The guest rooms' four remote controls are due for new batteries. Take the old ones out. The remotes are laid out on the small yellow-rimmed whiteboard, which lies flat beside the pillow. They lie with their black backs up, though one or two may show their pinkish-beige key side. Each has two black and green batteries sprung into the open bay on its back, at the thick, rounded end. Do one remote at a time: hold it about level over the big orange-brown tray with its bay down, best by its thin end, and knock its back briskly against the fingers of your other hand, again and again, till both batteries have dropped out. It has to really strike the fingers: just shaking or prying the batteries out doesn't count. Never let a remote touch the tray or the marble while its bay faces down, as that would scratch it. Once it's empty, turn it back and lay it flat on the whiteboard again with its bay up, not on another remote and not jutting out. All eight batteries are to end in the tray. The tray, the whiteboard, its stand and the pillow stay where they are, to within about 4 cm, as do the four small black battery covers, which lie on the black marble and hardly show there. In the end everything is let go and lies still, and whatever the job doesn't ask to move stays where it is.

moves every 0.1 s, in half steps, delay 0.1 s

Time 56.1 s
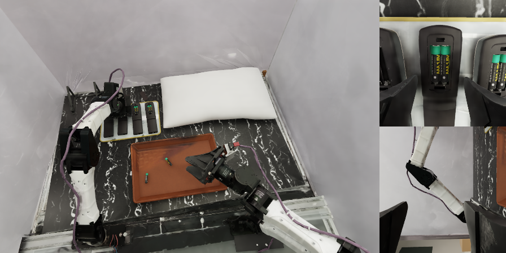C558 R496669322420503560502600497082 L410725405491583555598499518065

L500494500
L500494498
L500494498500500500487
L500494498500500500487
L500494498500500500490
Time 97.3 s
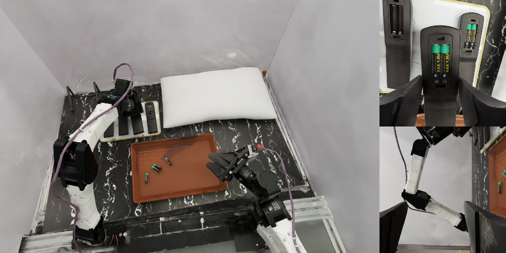C558 R516669326430499571499600500082 L433702393493578563594485529049

R532510490494490499500 L560442485534486458490
R527508491494492499500 L548458488527490465490
R517506492494494499500 L555444481529490461490
R496506483494488501500 L559432483536488458490
R490504483496488501500 L548446486529490465490
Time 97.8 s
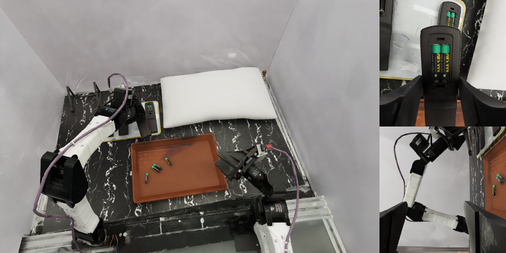C558 R522669327430501572500600499082 L440696385501570571587464534049

R493502489496494501500 L555440479531488462490
R497502494 L559434483533486460490
R499502496 L544452487528488467490
L551448480529486465490
L555442483533482462490
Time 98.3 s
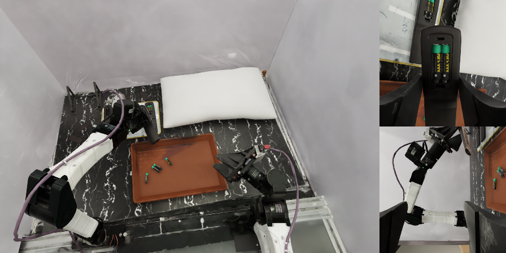C558 R521670325428501569500600498082 L449691376509560580576445533049

L544454487528484467490
L555452481529484463490
L559448483531482462490
L550456486529482465490
L557456479529482463490
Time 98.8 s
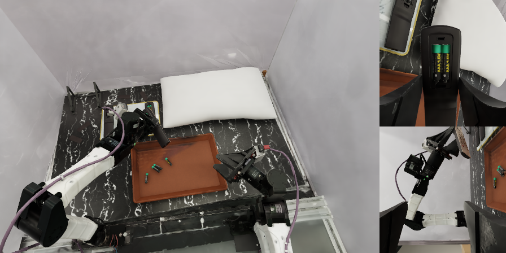C558 R521670325427502569499600497082 L459687368512549587563429531049

L559450479531480460490
L548454484529480465490
L553452479529480461490
L555446477531476460490
L545452481529478463490
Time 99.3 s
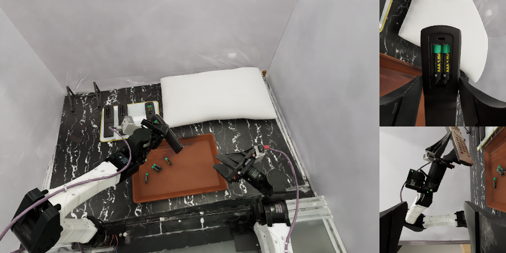C558 R521670325427502569499600497082 L471684360513536592548416526049

L552452474529478461490
L550450474530476457490
L539456481527476461490
L548464474527476461490
L552472472525476461490
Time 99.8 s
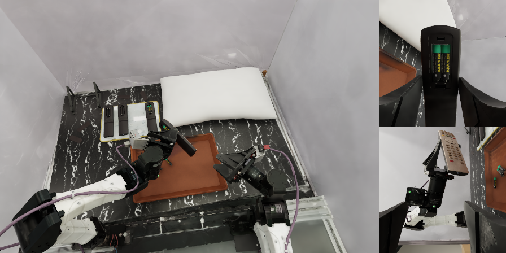C558 R521670325427502569499600497082 L483678351512520597528405516049

L543484477520478468490
L548484468520478466490
L549480466523476463490
L540482473520478466490
R484498516 L528488485513484475490
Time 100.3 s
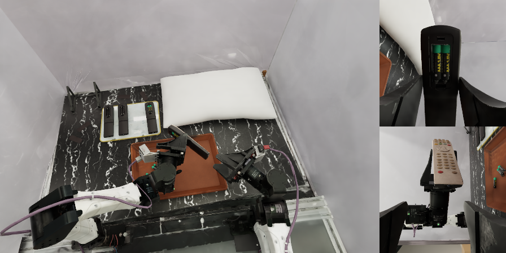C558 R521670325427502569499600497082 L493675343505506600509401505049

R468498532 L508482503510488481490
R470498532 L498480514506488487490
R476494545504508501500 L502490514505492493490
R488484549510514501500 L506498513
R484480546512514502500 L511500511
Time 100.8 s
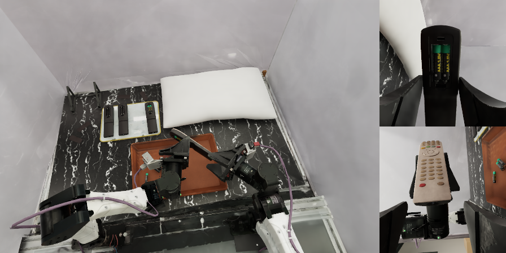C558 R515673327424506564501600491082 L495673341501501600500400501049

R483480540512510502500 L511502509
R487478537512512502500 L509500509
R496472530514512502500 L503496506
R497470526514510502500 L499498504
R497472524512508502500
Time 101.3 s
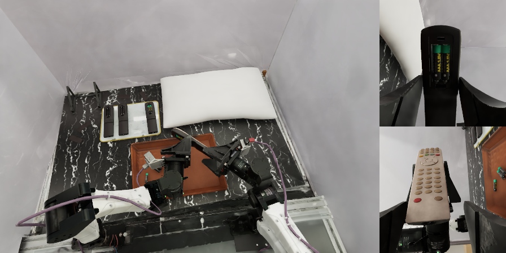C558 R511674332425507566501600491082 L496673342500500600498400500049

R495476526512508502500
R493478525512506502500
R493478521512506502500
R498478518510506501500
R502478512510506501500
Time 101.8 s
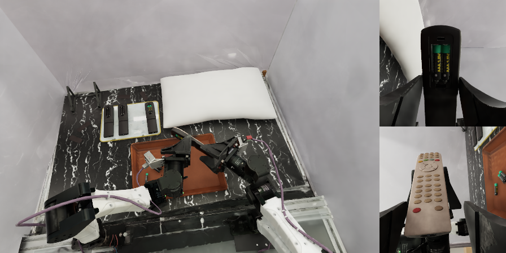C558 R509674335425507566502600491082 L496673342499500600499400500049

R505474511512506502500
R505478509510506501500
R505480509510506501500
R503482508508506501500
R503488506508504501500
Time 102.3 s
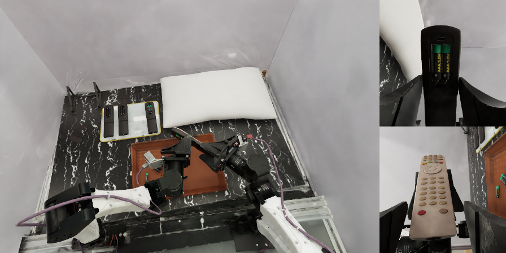C558 R509672336426505567501600493082 L496673342499500600499400500049

R502494502
hold
R500504500
R500506500
R500508498
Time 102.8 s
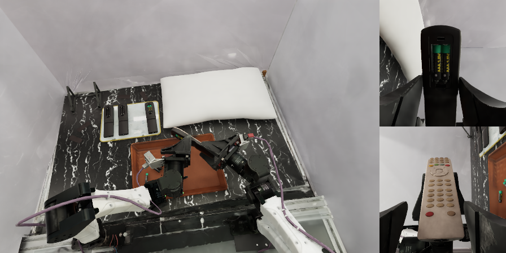C558 R509670336427502569500600497082 L496673342499500600499400500049

R498506498
R500506498
R500506498
R500506500
R500506500
R500506500
R500506498
R500506498
R500506500
R500506500
R498506498
R498506498
R498506498
R500506500498500500460
R500506500498500500460
R500506500498500500460
R498500500500498500460
R500500500500498500460
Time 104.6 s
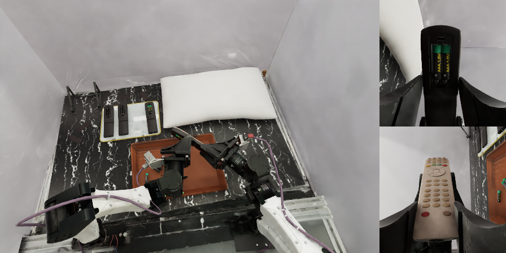C558 R509671336427503569500600496048 L496672342499500600498400500049

R498498500500498500460
R500500500 L500504500498500502524
L500504500498500502524
L500502500498500502523
R500496498
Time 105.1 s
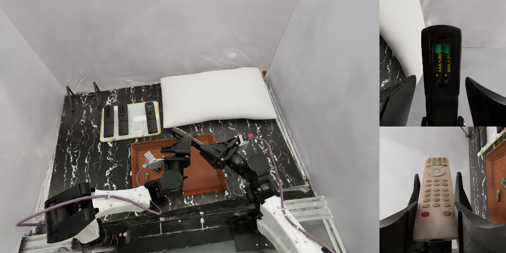C558 R509671336427503568501600496048 L496673342499501600500400501071

R500496498 L500494500
R500496500 L500490500
R502496500 L500490500
R500496500 L500490470
R500496500 L500490439
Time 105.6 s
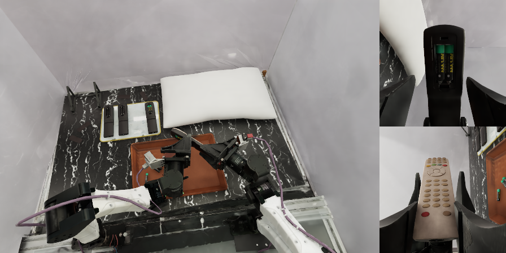C558 R509671336427503568501600496048 L496674342499501600501400501072

R500496500 L499492425
R500496500 L497496411
R500496500 L491500412
R500496500527502475490 L490528448500506502500
R500496500553500450490 L494548481500516502500
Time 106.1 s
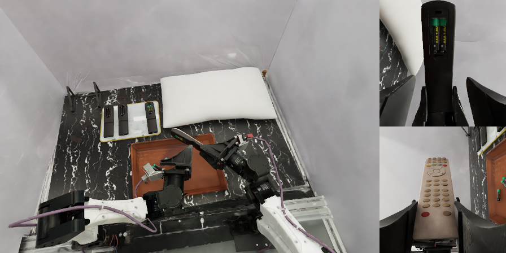C558 R509671336427503568501600496048 L498672328503500600498400500072

R502494500576500429490 L498566514502526502500
R501488504591500419490 L509568527502532500500
R501482506598500414490 L525568527502540498460
R501484508602502410490 L533568522502546498460
R505486511602504408490 L536564519502548498460
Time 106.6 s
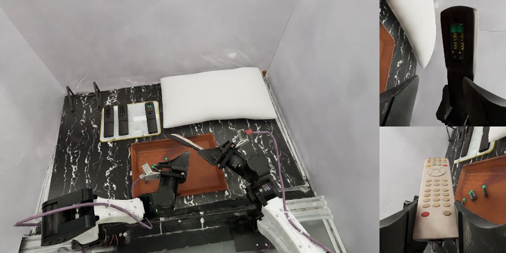C558 R508672334425504567537585537048 L496685331515502599500400502048

R508486513602506408490 L536560517504550497466
R512486516604508408490 L532536504504538497471
R514484518604508408490 L527514493507528495487
R505468495581510436490 L522490485507518495500
R498450471557512463490 L514486488507512495500
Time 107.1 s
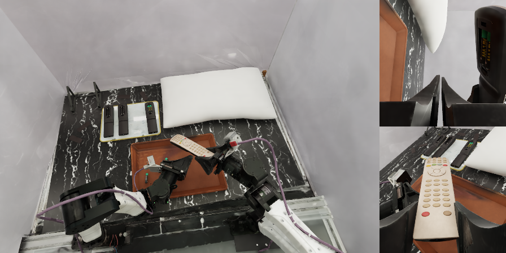C558 R506674332424504565564524573048 L498695335534504594501400504000

R495438457536512486490 L507496491506506499500
R502464472524514501490 L505496495506504499500
R513502496517520506490 L502500496
R518550514508522503490 L502486496
R514582516502516498490 L501468496
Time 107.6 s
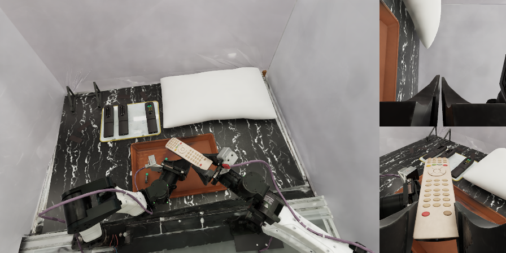C558 R503670323423496564564502577048 L500694334538501593499400501000

R508584513498512498490 L500450498
R506550513502508502490 L500448498
R503484510507506509490 L502478500
R501452506505504505490 L506502501
R501426504503504504490 L506522501
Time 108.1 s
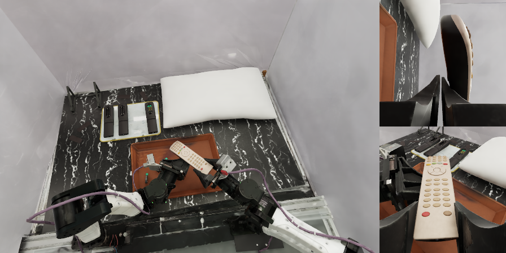C558 R505681324426496567567501574048 L499691333538502593501400501000

R501418504505504505490 L506526501
R503462506503504504490 L504500501
R503526506498504498490 L500466500
R503578506495504493490 L500440498
R501576504495504493490 L502438498
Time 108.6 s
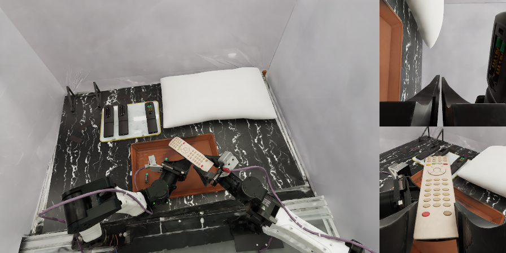C558 R505675324426494567567501574048 L499694334538502593501400501000

R501510504500504500490 L504472501
R501446506505504507490 L506504503
R501418506505504507490 L508524503
R501412506505504507490 L508526503
R501458504503504504490 L504498501
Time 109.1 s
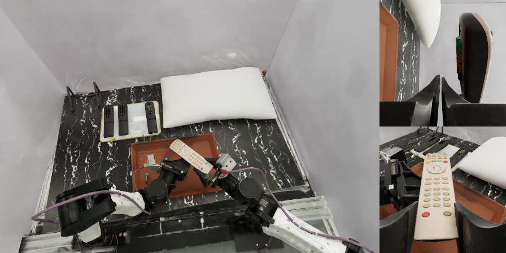C558 R505677324426495567567501574048 L499693334538502593501400501000

R501524504498504498490 L502462500
R503578504493504493490 L500436498
R503578504495504493490 L502438498
R501512506500504500490 L504472501
R501444506505504507490 L506506503
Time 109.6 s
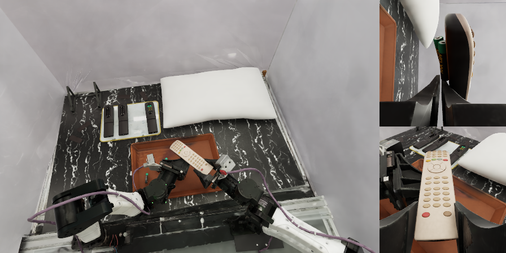C558 R505682324426498568568501574048 L499691333538501593501400501000

R501414506507502507490 L508524503
R501410506507502509490 L508528503
R501460504503502504490 L504500501
R499528504 L502462500
R501578504493502493490 L500436498
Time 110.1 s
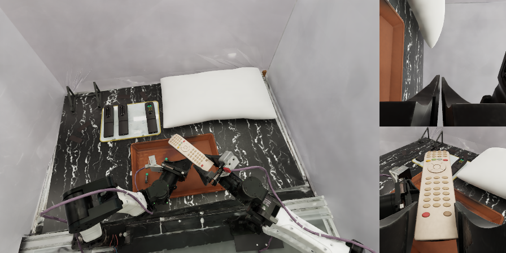C558 R505672324427492567568501574048 L500696334538502593502400502000

R500580502493502493490 L500436498
R500514502498502500490 L504472501
R499442504505502507490 L506510503
R501420506505502507490 L508524503
R501408506507502509490 L508530503
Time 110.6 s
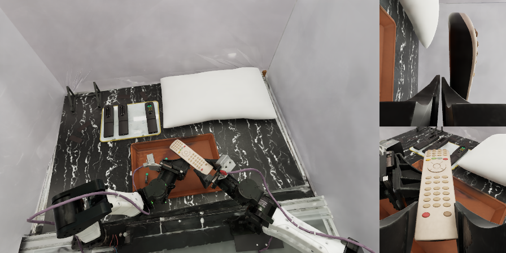C558 R505681324426497568568501574048 L499691333538501593501400501000

R506428519503502504490 L504516501
R510464532498502498490
R513488540493502491490 L500490498
R505494527493498493490 L500492498
R498486514494494497490 L500498498
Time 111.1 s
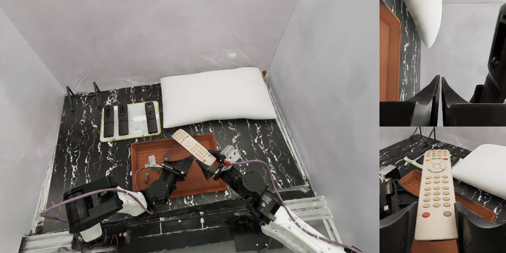C558 R508673330430496571571501570048 L500694334538500593500400500000

R495478509498492500490 L500500500
R498476514498494500490
R502472516
R500470516500496502490
R500474516
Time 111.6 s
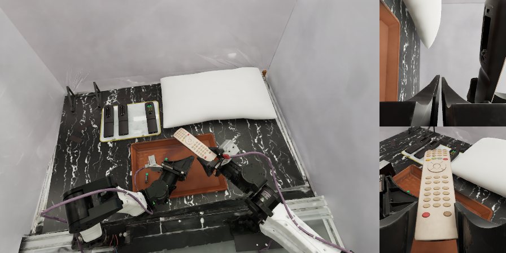C558 R508674333429501570570501571048 L500694334538500593500400500000

R498474514500496502490
R499474510
R498472504
R496470501
R498468502
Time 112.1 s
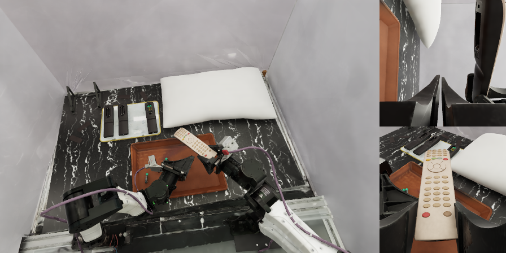C558 R508675335428505569569501572048 L500694334538500593499400501000

R498468502
R499472504
R500486502
hold
R500506502
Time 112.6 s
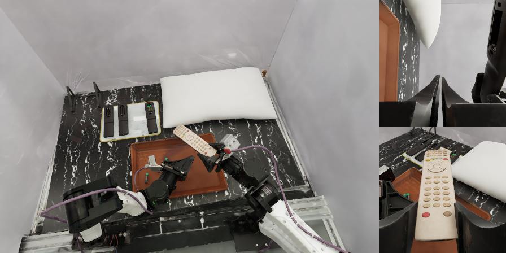C558 R508670335427501569569501573048 L500694334538500593499400501000

R500506502
R500504500
hold
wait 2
R500502500473500525490 L494484481500494500540
R500502500447500550490 L489466460502486500540
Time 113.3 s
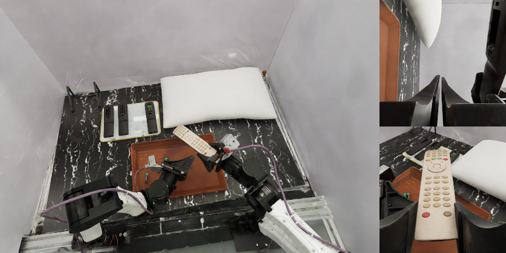C558 R508671335427502569569502573048 L500694334538501593499400501003

R500500500424500571490 L484448454504480499540
R495500495413498582490 L477434457506476497540
R489500491408496589490 L468436482504470499540
R487500488406494593490 L468444498503466504528
R487504488405494595490 L471440506503466506505
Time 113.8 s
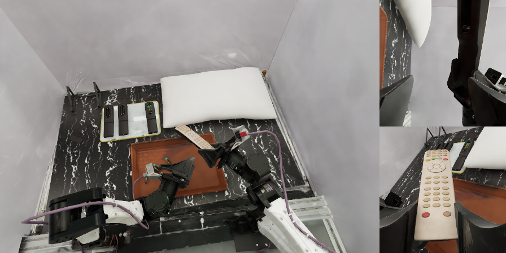C558 R510670337430503571559557557048 L499685325531497595496400499079

R489510489403494595490 L479432507505468505500
R489510489403494595490 L486438514505474505500
R491504489403494595490 L489448527503478504500
R495500493431496570490 L494466548503484506500
R497500494456498545490 L501476557501490506500
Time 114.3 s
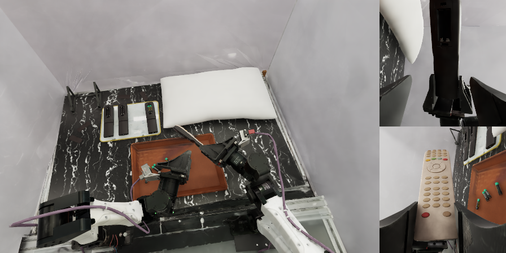C558 R509671337428504569516598510048 L497675327516495599495400496082

R499502496479498524490 L499484558501492506500
R499506496490498513490 L508494551501498508500
R499512496495498505490 L517502540499502508500
R499516496 L520504537499504508500
R500516498 L516502532499504506500
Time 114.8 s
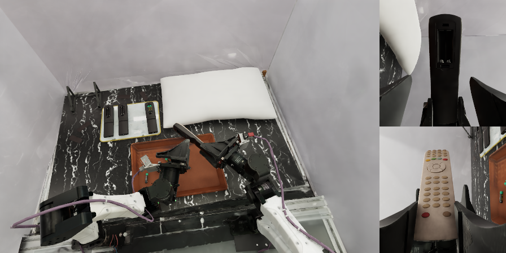C558 R509669336427502569500600497048 L496672337510495599496400495082

R500510500 L515500528
R500504500 L515500526
L515498526
L515496526
L513496524
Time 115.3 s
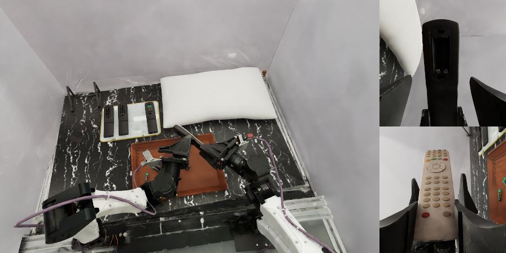C558 R509671336427503568500600496048 L497673341511495599498400495082

L510498517
L511498511
L509498509
L509498509
L509498509
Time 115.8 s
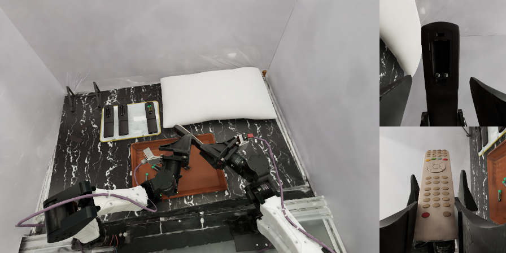C558 R509671336427503568500600496048 L497673342511495599498400495082

L507498507
L503498504
hold
hold
hold
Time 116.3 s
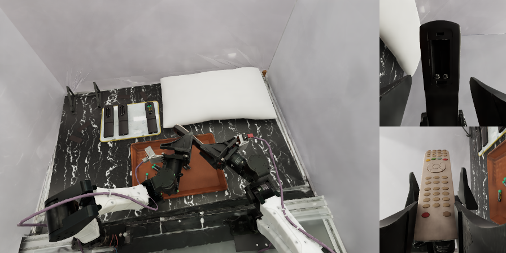C558 R509671336427503568500600496048 L498672343512495599498400496082

hold
hold
L500500500500500500460
L498500500500500500460
L500500500500500500460
L498500500500500500460
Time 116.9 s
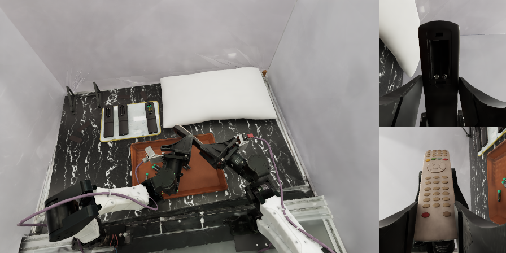C558 R509671336427503568501600496048 L498672343512495599498400496049

L498500500500500500460
L498500500500500500460
R500500500500500500534
R500500500498500500534
R500500500500500500533
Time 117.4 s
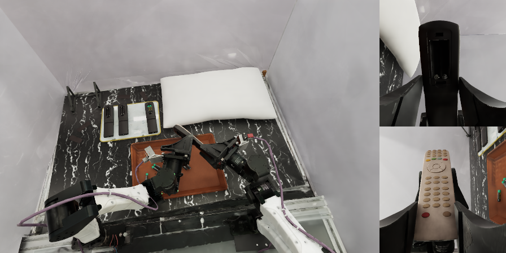C558 R509671336427503568501600497063 L498673343512496599498400496049

hold
L500496500
L500496500
hold
R521502478 L500496500
R542502457 L500496498
R544506453
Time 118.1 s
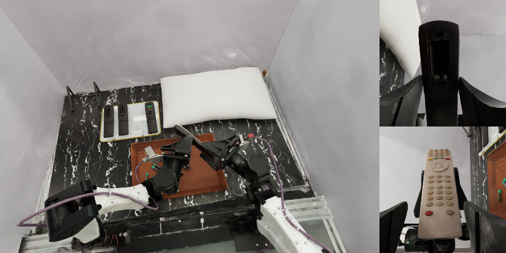C558 R511670335428501569500600498082 L498673343512496599499400496049

R545520445492496497500 L493496505
R539534445482492496500 L486500512
R528536457480492497500 L468506526497498510490
R510538469478490497500 L457508535494500515490
R490536481478488499500 L446514544489508527490
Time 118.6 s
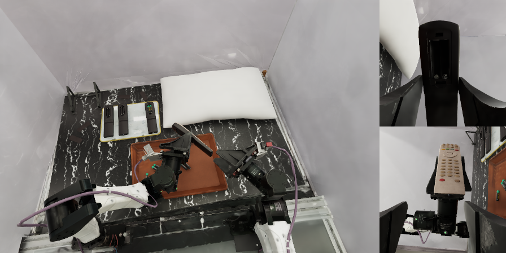C558 R522665327431495572500600507082 L496672346512495599498400496049

R489538493476490499500 L436516544484514534490
R492528497482494500500 L434524544479518542490
R494522499486494500500 L436538542476520547490
R494518499490496501500 L456548529476520543490
R496512499492498501500 L460552529476522545490
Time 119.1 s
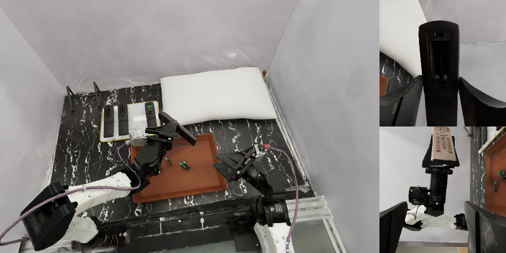C558 R521669325428500569500600500082 L481673358513506599513401504049

R498506500 L460542531478524544490
L462522529483522536490
L455504537486520534490
L455498537488522535490
L461496533490520533490
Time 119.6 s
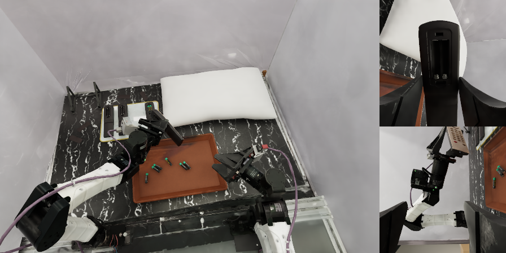C558 R520671325427502568500600497082 L470683366518525595536408518049

L453504536488520535490
L453514536485520538490
L459520535485520536490
L452528542483520538490
L452536542481520542490
